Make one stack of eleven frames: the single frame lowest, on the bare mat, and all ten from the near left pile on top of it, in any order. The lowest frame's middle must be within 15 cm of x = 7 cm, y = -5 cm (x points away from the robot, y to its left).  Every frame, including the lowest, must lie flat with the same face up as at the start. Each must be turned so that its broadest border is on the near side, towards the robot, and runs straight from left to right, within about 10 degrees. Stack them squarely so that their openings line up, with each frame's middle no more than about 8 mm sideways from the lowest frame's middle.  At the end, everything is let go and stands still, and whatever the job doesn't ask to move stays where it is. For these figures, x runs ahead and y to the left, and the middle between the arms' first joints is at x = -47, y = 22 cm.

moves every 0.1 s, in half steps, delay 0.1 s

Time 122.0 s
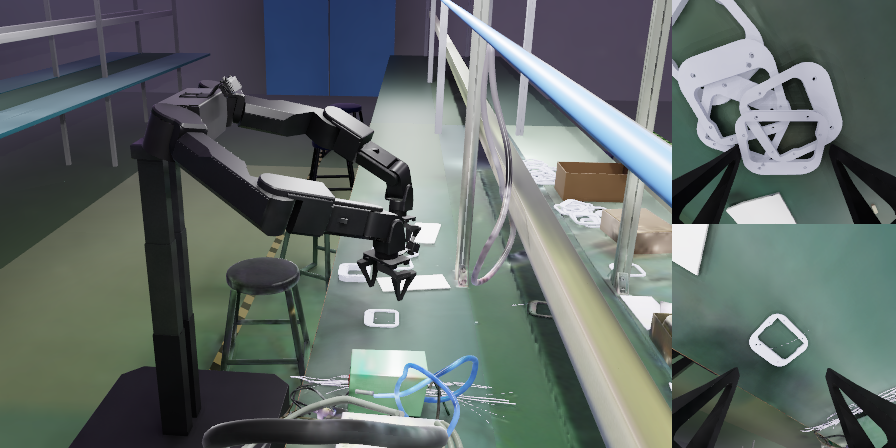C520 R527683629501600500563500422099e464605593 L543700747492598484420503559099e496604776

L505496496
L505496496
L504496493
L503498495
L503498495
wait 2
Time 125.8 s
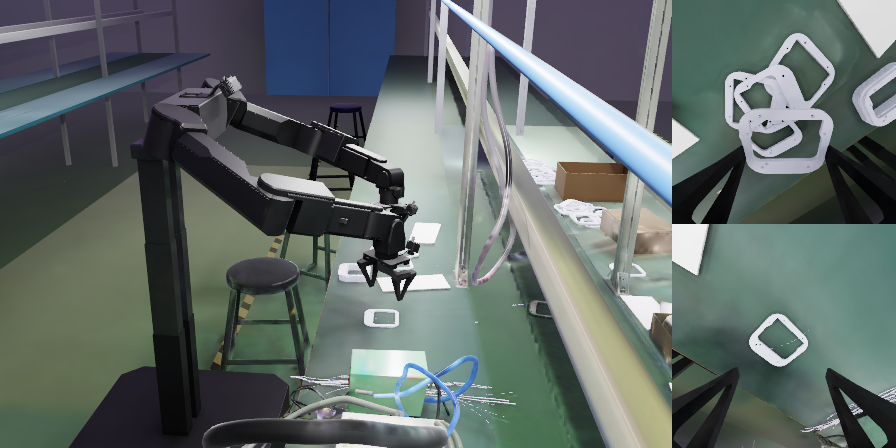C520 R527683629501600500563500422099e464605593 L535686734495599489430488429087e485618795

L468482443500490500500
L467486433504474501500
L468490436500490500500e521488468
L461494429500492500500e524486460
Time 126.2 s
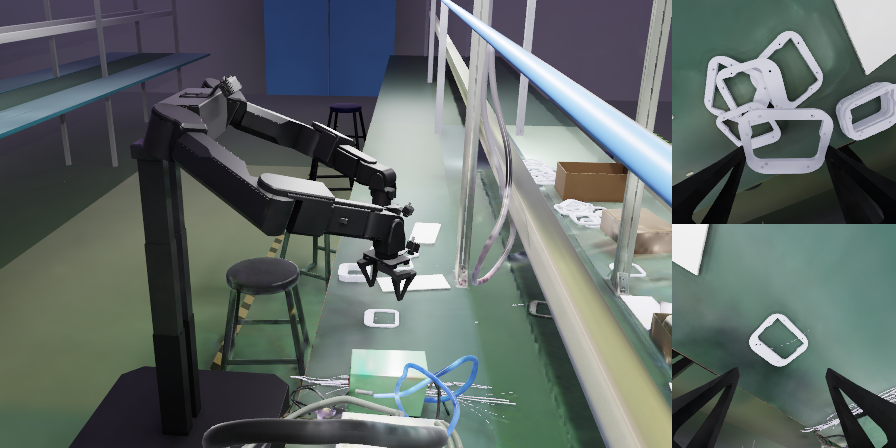C520 R527683629501600500563500422099e464605593 L528685725495599491443489419087e486618792

L466494446510476499500
L478486447502488497500
L467490433501490498500
L463498440506474499500e524494442
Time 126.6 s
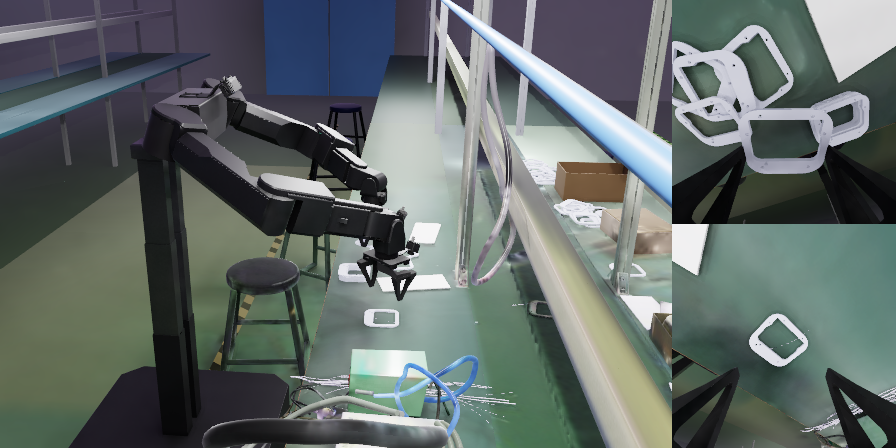C520 R527683629501600500563500422099e464605593 L522684717496600494456492410087e489618785

L467500445502488501500e523484451
L468494440504492498500
L475492443506474494500
L471498445503488499500
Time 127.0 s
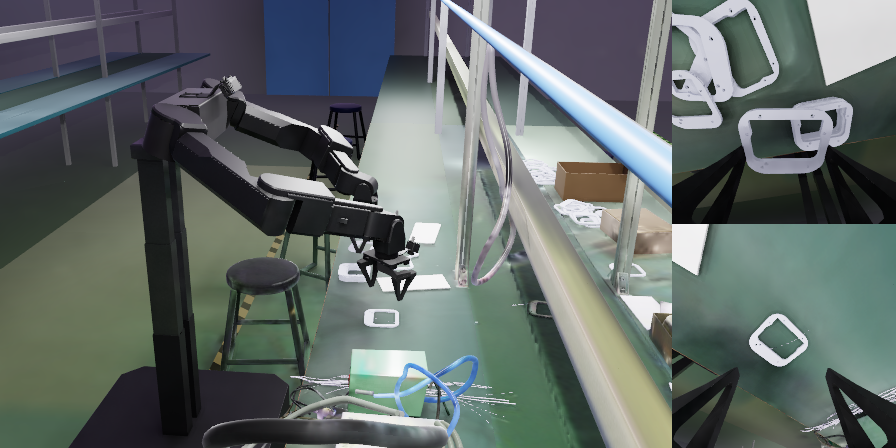C520 R527683629501600500563500422099e464605593 L516685709496600497475496403087e492618776

L469504441500494500500
L475512462503482499500e508506452
L472518462503484499500e505510453
L475514465504492501500
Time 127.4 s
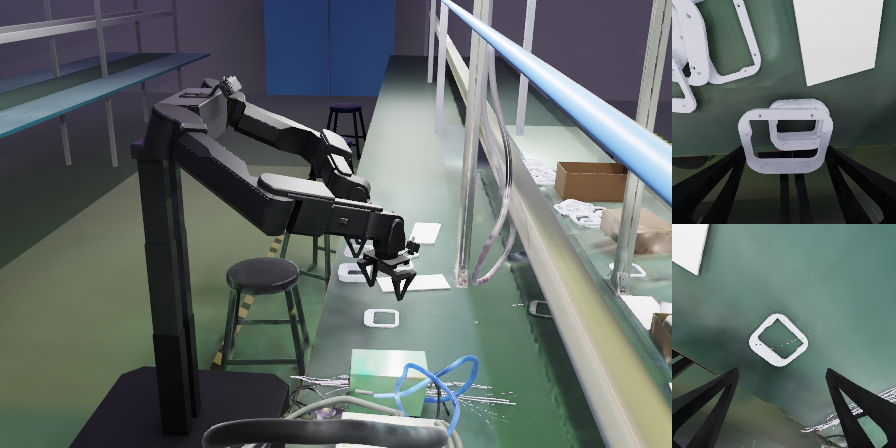C520 R527683629501600500563500422099e464605593 L512686700498600498487498401087e493620767

L488514475
L492524490
L498526499
L501524498
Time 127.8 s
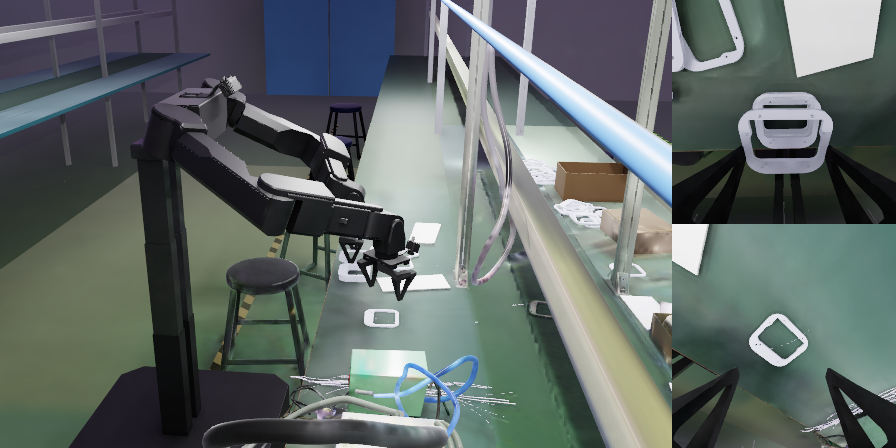C520 R527683629501600500563500422099e464605593 L509688697498600499488498401087e493622763

L502514497
L501516496
L500518493
L499520494
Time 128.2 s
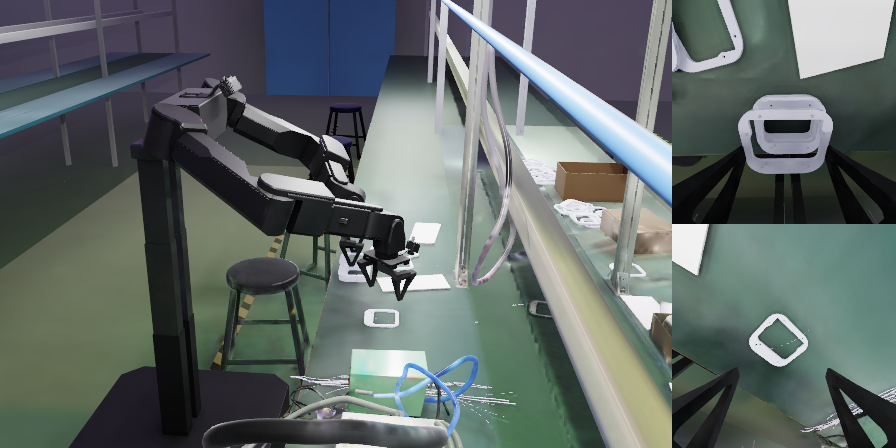C520 R527683629501600500563500422099e464605593 L509690697498600499488499401087e493623763

L497514493
L500506493
L500504493
L500504493
